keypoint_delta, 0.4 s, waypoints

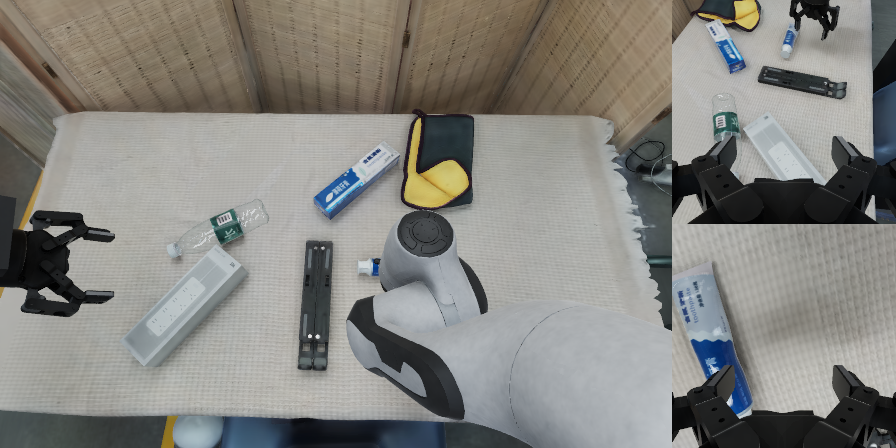R 105 796 186, 0 100 0, -30 0 -95, 85. L -348 575 179, 66 74 13, 20 0 -98, 85. Camera 864, -1 92 39, 100 1 0

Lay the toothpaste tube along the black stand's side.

R504510568469499505530499496 L501501499500499499500499499
